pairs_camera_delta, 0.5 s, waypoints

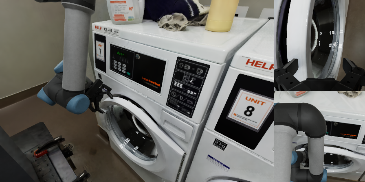R -157 75 768, 55 63 55, -47 78 -42, 85. Camera 140, -3 -82 -57

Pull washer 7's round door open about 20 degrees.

position x=-49 y=+43 z=-60 rotation rx=-4.4 ry=-3.9 rz=+2.2 grip=-1
